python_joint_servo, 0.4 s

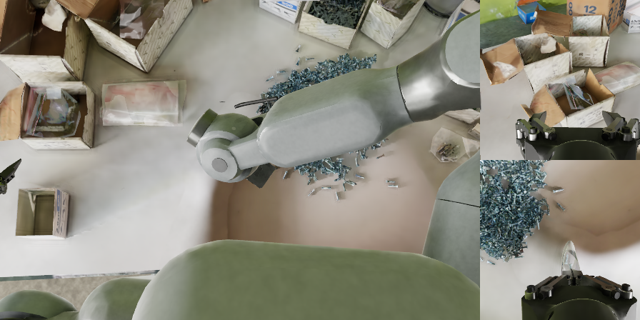R joints 39 77 -94 115 -42 32 -55, 346 37 68, 26 4 -97, -84 51 -20, 2. L joints 98 -67 -90 -115 -5 29 72, 288 464 145, 75 -28 -61, -37 -93 -3, 89. Camera 107 -3 1021, 22 2 -98, 7 -100 0
right.servo_j([0.681, 1.349, -1.647, 2.006, -0.733, 0.560, -0.956])
right.gripper.move(0.002)
left.servo_j([1.702, -1.178, -1.566, -2.006, -0.082, 0.499, 1.252])
left.gripper.move(0.089)

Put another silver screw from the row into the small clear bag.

right.servo_j([0.659, 1.356, -1.660, 1.987, -0.750, 0.547, -0.953])
right.gripper.move(0.000)
